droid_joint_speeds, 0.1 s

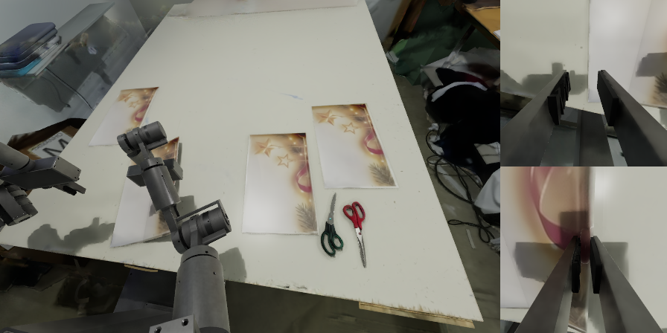R joints 147 -95 -106 -56 5 116 16, 481 -102 68, 0 1 -100, 27 -96 -1, 8. L joints 30 93 -40 -95 -56 136 -107, 382 165 204, 0 0 -100, 27 -96 0, 27. Camera 179 -565 776, 51 17 -84, 14 -98 -12

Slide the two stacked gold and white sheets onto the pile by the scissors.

[-0.11, 0.40, 0.65, -0.15, -0.33, 0.00, -0.75, 1.00, 0.00, 0.00, 0.00, 0.00, 0.00, 0.00, 0.00, 0.73]
